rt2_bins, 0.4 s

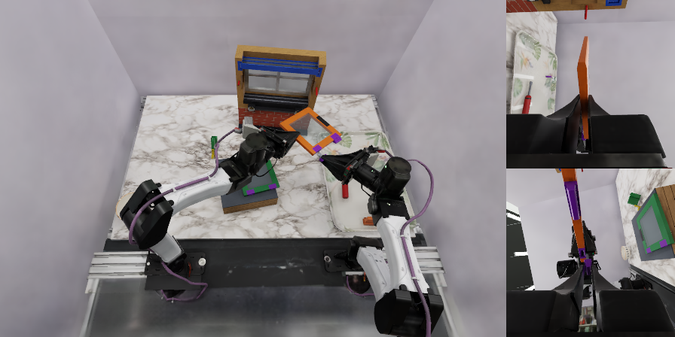R 245 -183 276, 73 68 -9, -16 4 -99, 9. L 330 -93 286, 79 -60 -11, 6 -10 99, 10. Camera -167 47 949, 50 -1 -87, -2 -100 0

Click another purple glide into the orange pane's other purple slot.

0 129 128 127 128 127 128 255 128 128 128 128 128 128 255
